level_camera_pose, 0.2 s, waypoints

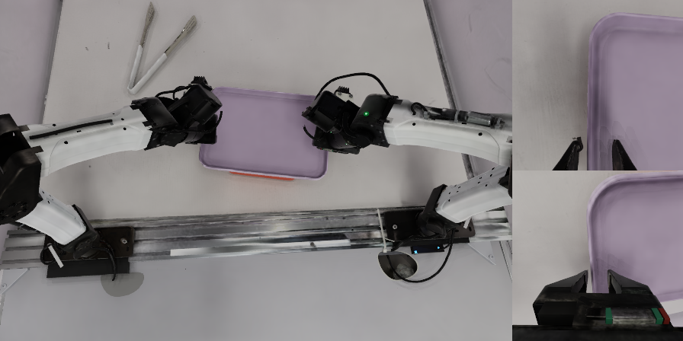R 169 800 367, -9 93 35, -98 -15 13, 24. L -120 800 397, 16 87 46, 98 -11 -13, 23. Camera 890, 0 94 34, 100 0 0
R542700342491593535402485513024 L470700349516587546598489487023

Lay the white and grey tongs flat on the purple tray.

R545690344488592536402483512024 L467690353519586548598487483024
